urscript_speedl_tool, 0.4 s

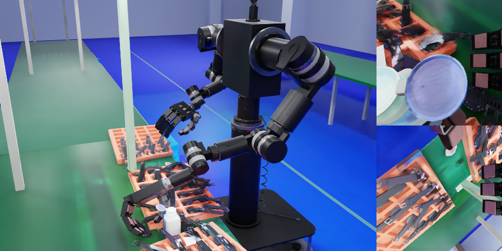R -76 782 2017, 13 64 -75, -96 -12 -26, 80, tips -30 89 162, -5 172 196, -9 197 172, -7 217 144. L -150 900 1298, -19 92 34, 61 -16 78, 60, tips -24 -98 157, -18 -157 169, -27 -182 148, -27 -199 119. Camera 945, 0 34 94, 100 0 0

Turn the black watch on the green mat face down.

speedl(in_tool([0.000, 0.000, 0.000, 0.00, 0.00, 0.00]), a=5) # right
rq_move(80) # right
set_thumb([0.000, 0.000, 0.000]) # right
set_index([0.000, 0.000, 0.000]) # right
set_middle([0.000, 0.000, 0.000]) # right
set_ring([0.000, 0.000, 0.000]) # right
speedl(in_tool([-0.006, -0.011, 0.004, 0.02, -0.03, -0.02]), a=5) # left
rq_move(129) # left
set_thumb([0.000, 0.000, 0.000]) # left
set_index([0.000, 0.000, 0.000]) # left
set_middle([0.000, 0.000, 0.000]) # left
set_ring([0.000, 0.000, 0.000]) # left
